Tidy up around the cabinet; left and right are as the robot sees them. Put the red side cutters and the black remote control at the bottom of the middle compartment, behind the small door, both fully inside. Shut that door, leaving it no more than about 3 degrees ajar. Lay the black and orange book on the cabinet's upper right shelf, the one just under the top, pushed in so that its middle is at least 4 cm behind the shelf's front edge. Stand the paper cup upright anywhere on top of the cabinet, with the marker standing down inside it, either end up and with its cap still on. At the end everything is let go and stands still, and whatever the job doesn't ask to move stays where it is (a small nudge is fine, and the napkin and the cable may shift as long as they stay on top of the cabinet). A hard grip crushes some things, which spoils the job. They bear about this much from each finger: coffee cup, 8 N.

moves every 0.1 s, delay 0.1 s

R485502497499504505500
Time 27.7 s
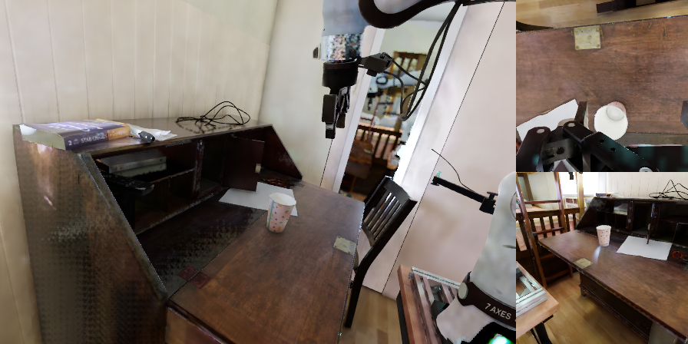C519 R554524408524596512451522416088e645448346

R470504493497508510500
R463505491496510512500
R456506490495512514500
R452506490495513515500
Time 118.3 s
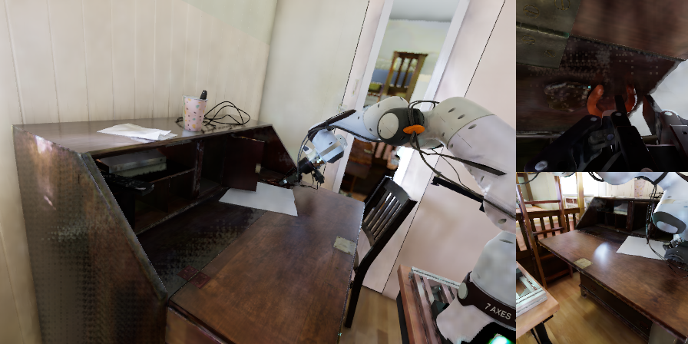C519 R546609534432573501492494401024e615512427

R499508500
R498509500
R499510500
R500500500
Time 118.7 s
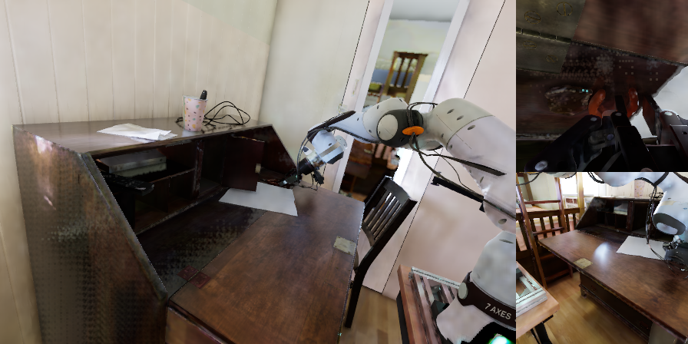C519 R546609535432573502492494401024e615513427

hold
hold
hold
R500500500500500500477
R500500500500500500477
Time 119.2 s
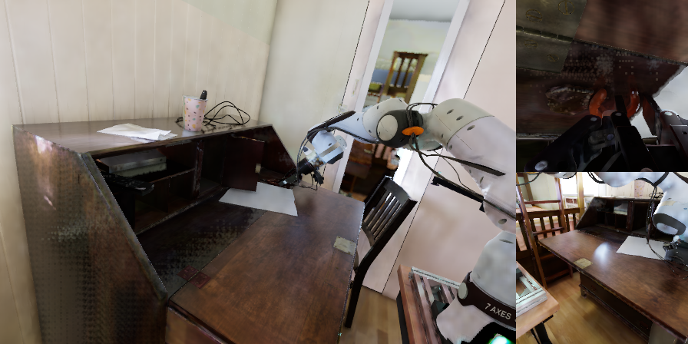C519 R545609535431573502492494401022e615513427

R500500500500500500480
R500500500500500500489
R500500499500500500491
R500500499500500500491
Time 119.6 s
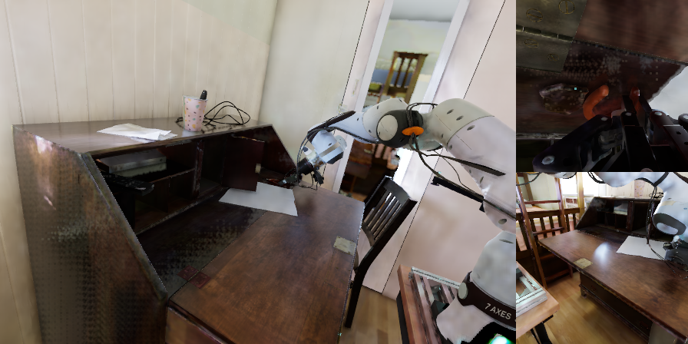C519 R545609535431573502492495401009e615513427

R500500499500500500491
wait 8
R501491499
R502482498
R506473494500500499491
R509466488500500498491
R516466475500499494491
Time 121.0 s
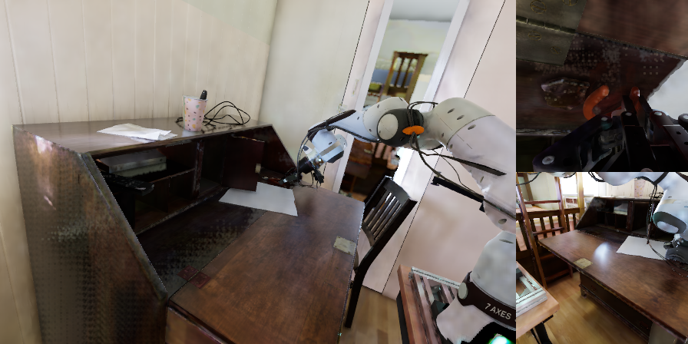C519 R546607535432573502492495400009e615511427

R521470462500499491491
R525475453500499489491
R527479445500499488491
R528481441500499487491
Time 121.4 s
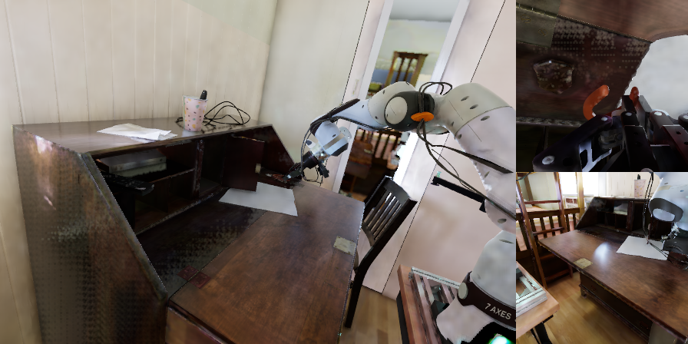C519 R549600529436577503491497400009e614498422

R529482438500499487491
R524483436500501488491
R519483435500503489491
R515484438499504490491
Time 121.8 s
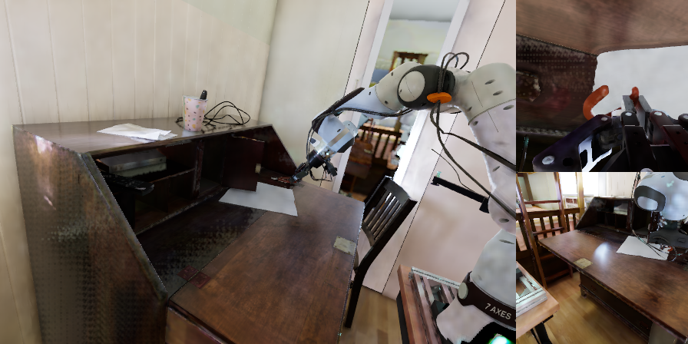C519 R555597515445583505489499401009e613482412

R508485438499507491491
R502486439498510492491
R498487441498512493491
R492488442498514494491
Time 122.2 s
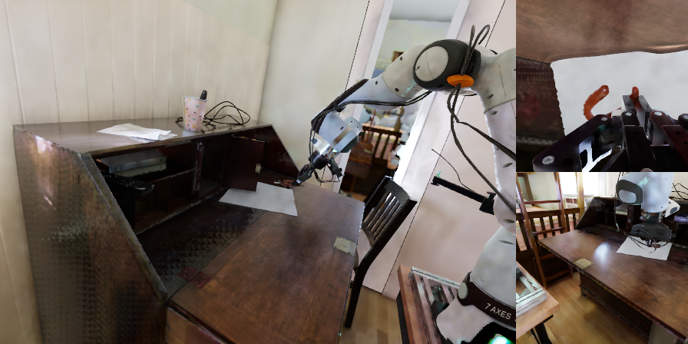C519 R556596502451587508484500401009e612473403

R487488444498516496491
R483489445498518497491
R487489458498514499491
R484489459498514500491
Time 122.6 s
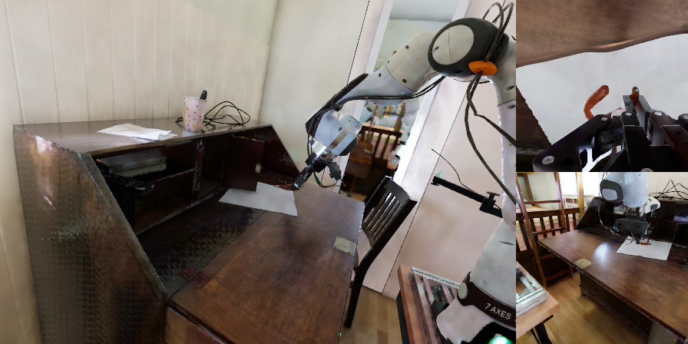C519 R552596488457589514470500404009e610467394

R481490461499515500491
R478490458499517500491
R469491457499516501491
R464491458500515502491
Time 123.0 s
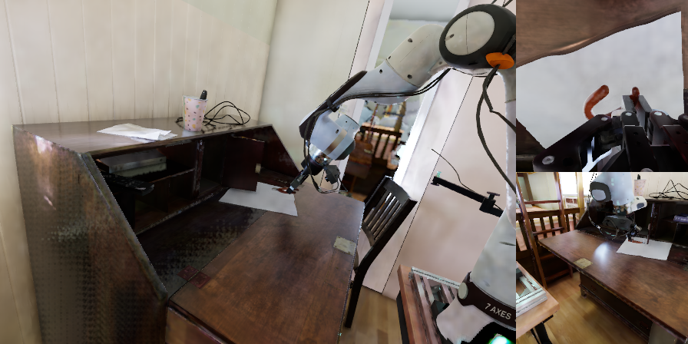C519 R546596478461590519458501409009e608464388

R464491463500513502491
R462493471501511503491
R458494477501510504491
R458495482501508504491
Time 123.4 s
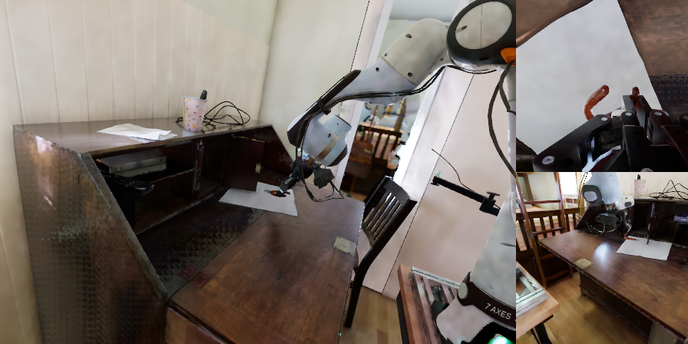C519 R536595468462590524448501415009e604463383

R454498489501506505491
R449501495502505505491
R447503500502504506491
R455503504502503505491
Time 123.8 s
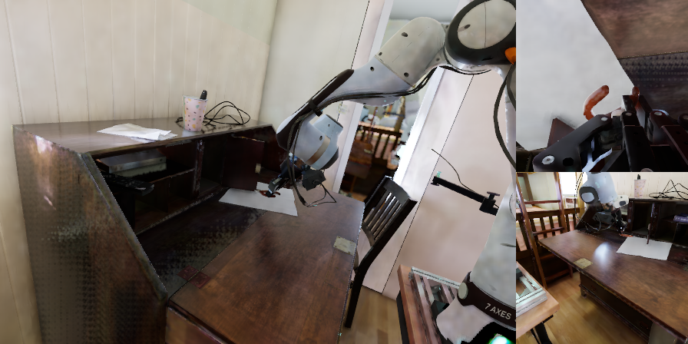C519 R525595463461588527444501417009e600465381

R458504505502503505491
R462502506502503505491
R464501506501502505491
R466500505501502504491
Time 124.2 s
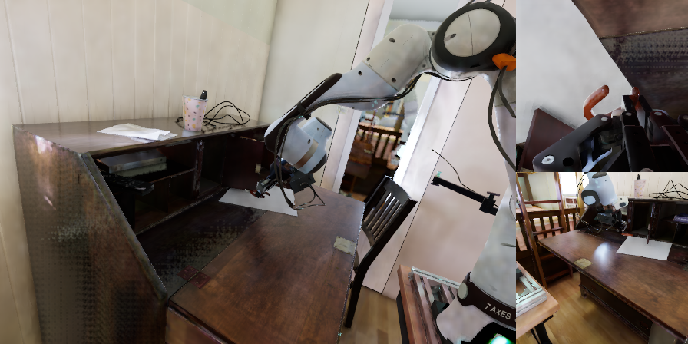C519 R515597462459586530443501418009e595469383

R469499505501502504491
R473498504501502504491
R475498504501502504491
R477498503501502504491
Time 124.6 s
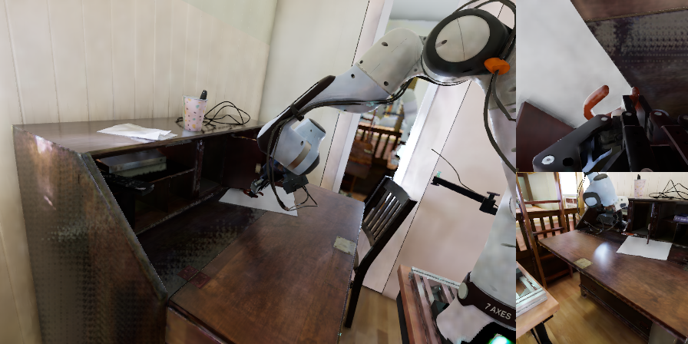C519 R510597463457585530443501418009e593471384

R477497503500502504491
R478497503500502504491
R481497504500502503491
R483497504500502503491
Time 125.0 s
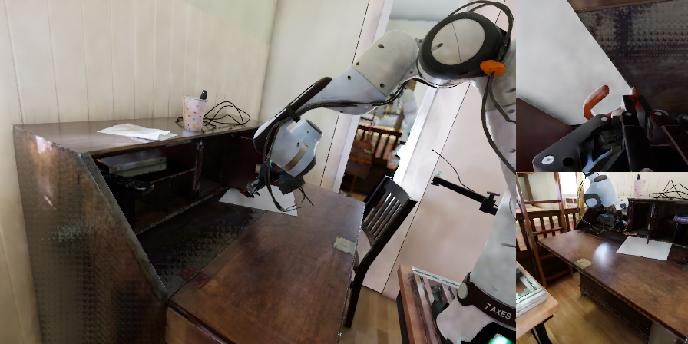C519 R507598463457585531443501418009e592472385

R485497503500502503491
R487496503
R488496503
R488496502
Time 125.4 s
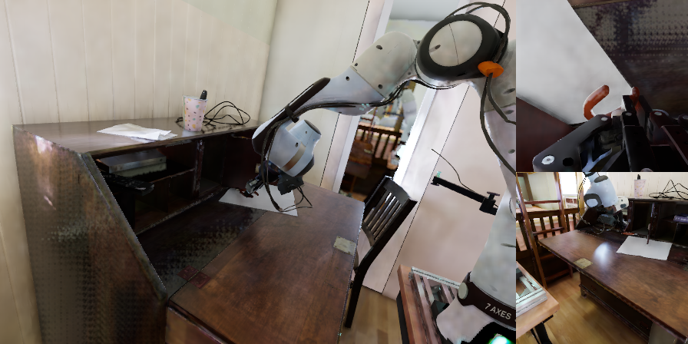C519 R506598463456584531443501418009e591473385

R489496502
R493498501
R497500502
hold
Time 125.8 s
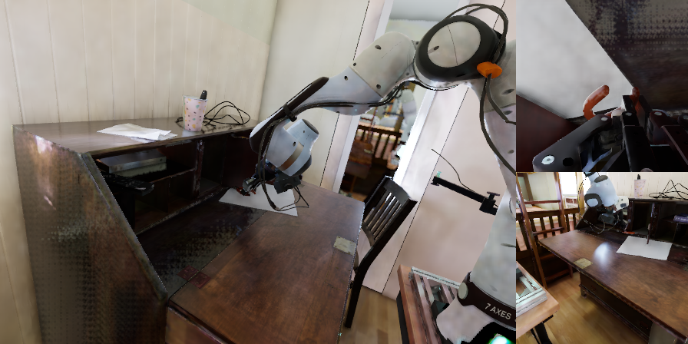C519 R503597463455583532442500419009e590474385

R502501502
R502500501
hold
hold
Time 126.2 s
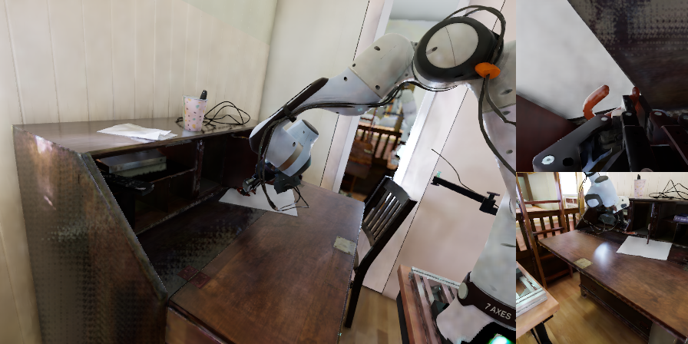C519 R503597464455583532441499419009e590474386

R500499498
hold
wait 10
R489501508501500501491
R477503517502501502491
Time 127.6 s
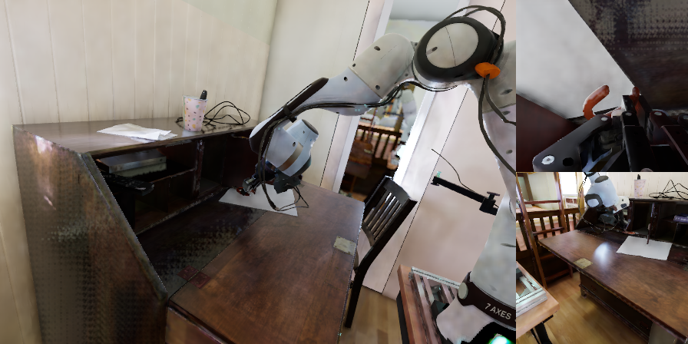C519 R503597464455583532442500419009e590474386

R471505521503501503491
R463509528503502504491
R458513533504502505491
R461514532504502504491
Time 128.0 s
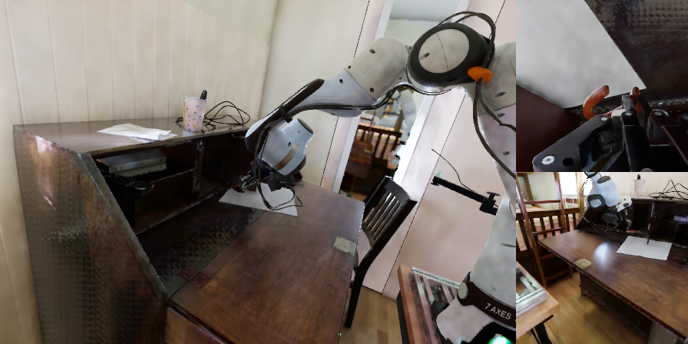C519 R497596468452581533441499419009e588477388

R459514534505502505491
R457514535505502505491
R464512529505502504491
R461512530505502504491
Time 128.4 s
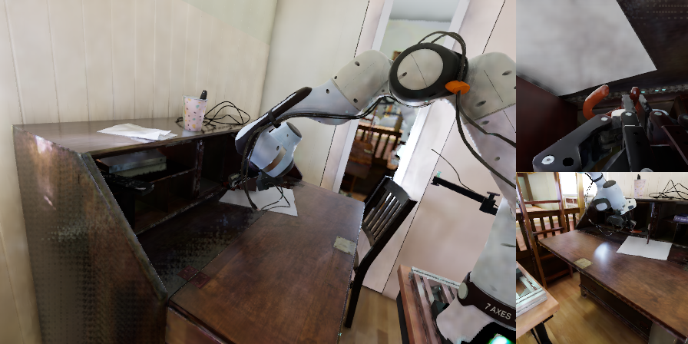C519 R486598476449578536440498420009e583486391

R459512530506502505491
R455512532506501506491
R452513533506501506491
R456513532506501506491
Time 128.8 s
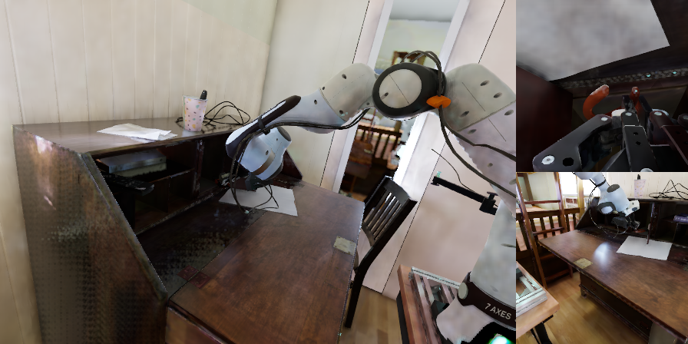C519 R478600481446575539440498420009e579494393

R460512529506500505491
R463511524505500504491
R466509521505500504491
R467508519504499504491
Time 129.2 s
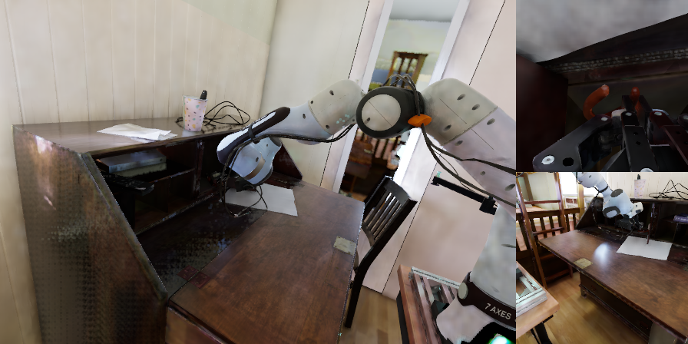C519 R470601488444571543439499421009e574505394

R467508517504499504491
R468508517503498504491
R469508517503499504491
R469508515503498503491
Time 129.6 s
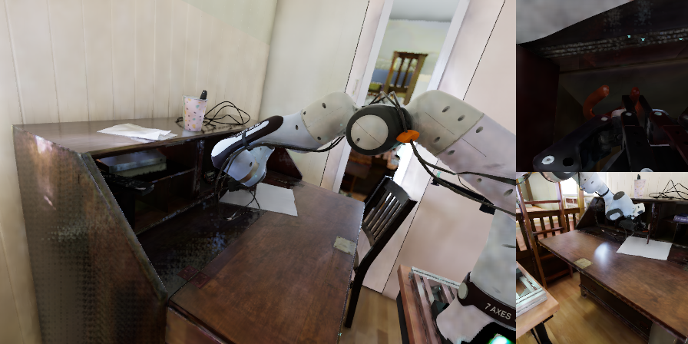C519 R463602492442568545438499421009e572514394

R471508514503498503491
R474508510503498503491
R477508508503498502491
R480509507503498502491
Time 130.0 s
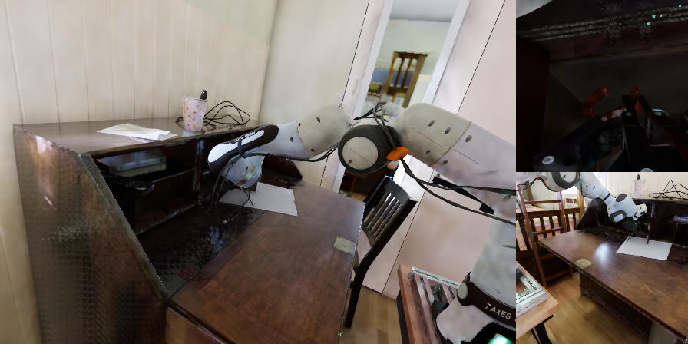C519 R458603496440565546438499421009e570523394

R481508506502498502491
R484508504
R486509503
R488511503
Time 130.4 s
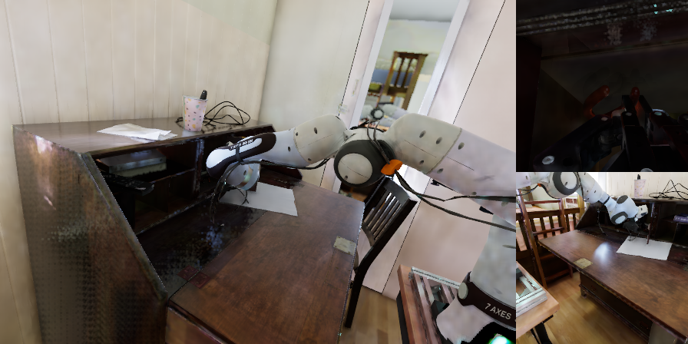C519 R455604498439564547438499422009e570530395

R489511502
R491510501
R491508499
R492506498
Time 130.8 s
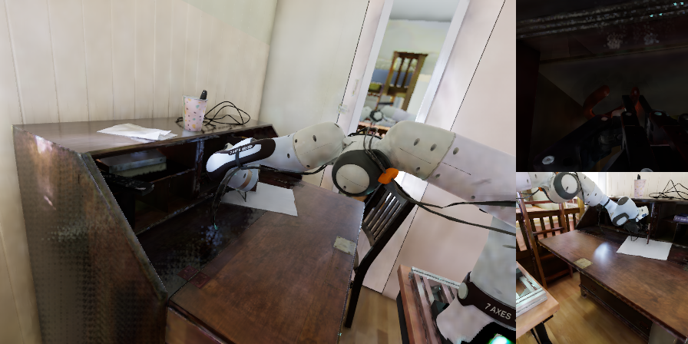C519 R454606499439564547438499422009e571534395

R493504498
R493504498501498499514
R494504498501498499512
R494503498501498500512
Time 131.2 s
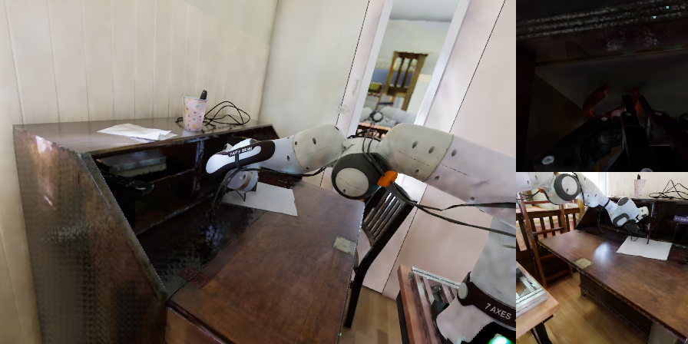C519 R454606499439564547438500421018e571537395

R495502498
R497501499
hold
hold
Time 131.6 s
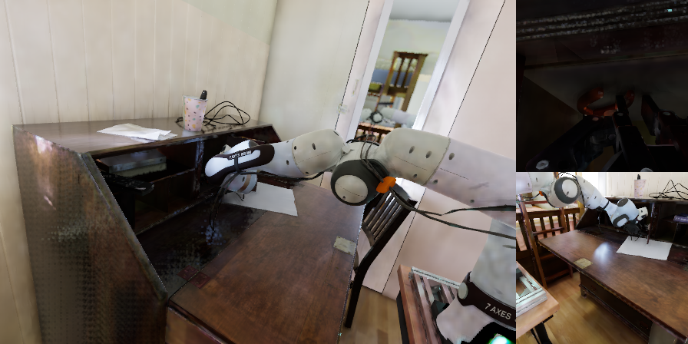C519 R452607498438563547439500420021e571539395

R501499501
R502499502
R502499502
R502499502
hold
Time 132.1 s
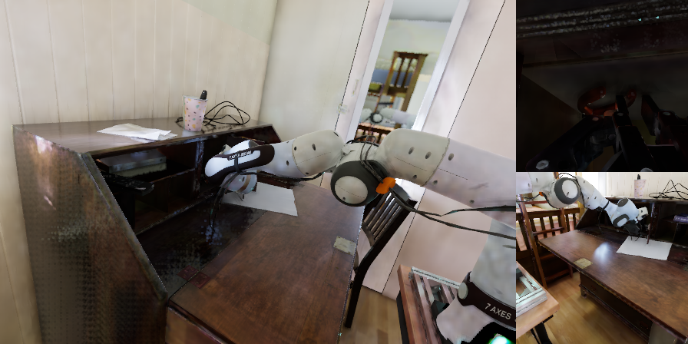C519 R452607498438563547440500420021e571540395

hold
hold
hold
hold
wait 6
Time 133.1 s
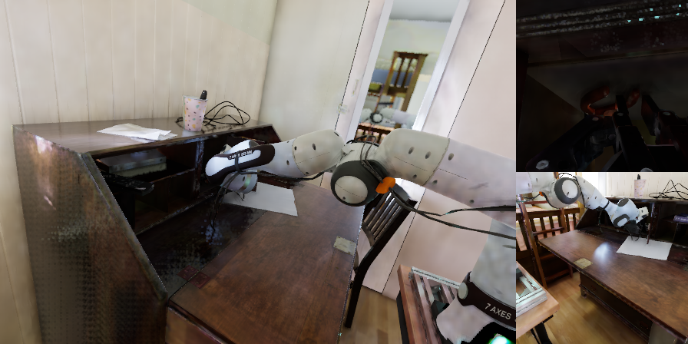C519 R452607499438563547440500420021e571540395

hold
hold
hold
hold
